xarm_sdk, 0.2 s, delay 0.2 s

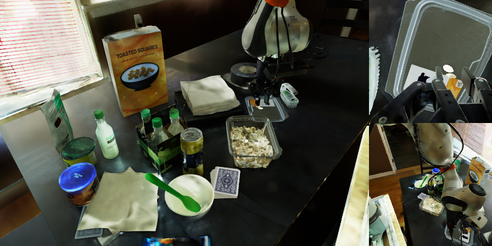R 437 -281 37, 0 1 -100, 63 78 1, 31. Camera 206 496 533, 49 -63 -60, -81 -58 -5
arm.set_servo_cartesian([437.4, -281.0, 37.2, 179.4, -0.3, 140.9])
arm.set_gripper_position(303)

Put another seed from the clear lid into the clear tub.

arm.set_servo_cartesian([435.4, -279.5, 20.7, 180.1, -0.2, 135.3])
arm.set_gripper_position(299)
